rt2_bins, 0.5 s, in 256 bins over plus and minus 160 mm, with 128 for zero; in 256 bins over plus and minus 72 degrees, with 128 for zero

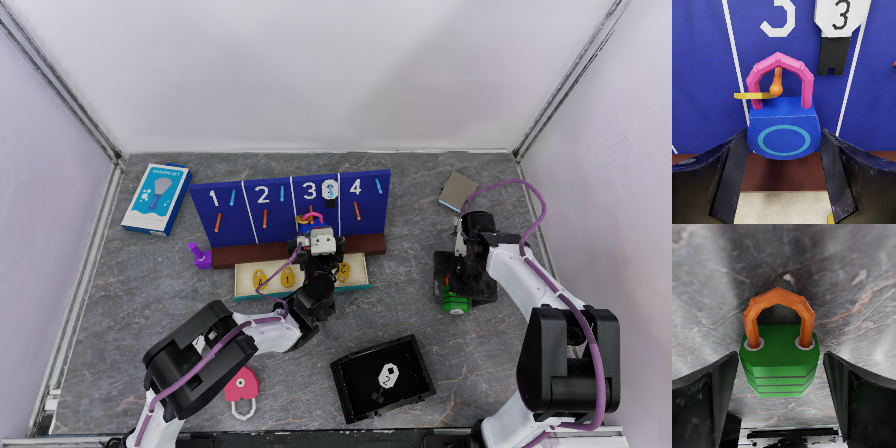R 311 -314 22, 9 -1 -100, -10 -99 0, 80. L 440 10 103, 100 9 -1, 9 -100 -1, 62. Camera 56 -23 877, 47 -2 -88, -2 -100 1

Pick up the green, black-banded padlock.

0 128 128 128 128 128 128 17 127 127 128 128 128 128 192
